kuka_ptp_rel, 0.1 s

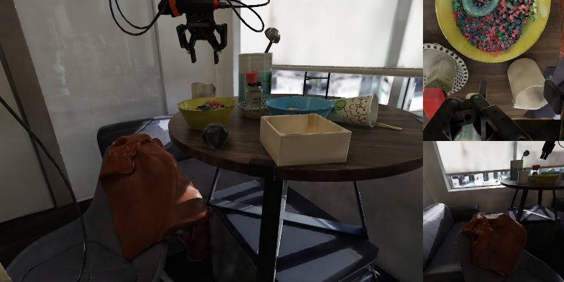R joints -4 7 -17 -93 17 112 -39, 638 -175 183, 29 15 -95, -26 96 7, 68. Camera 67 -609 209, 75 56 -36, 58 -81 -5

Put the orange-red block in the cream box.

PTP_REL {A1 -1.10, A2 2.01, A3 -0.03, A4 2.37, A5 1.49, A6 0.17, A7 -1.42}
GRIP(64.1)
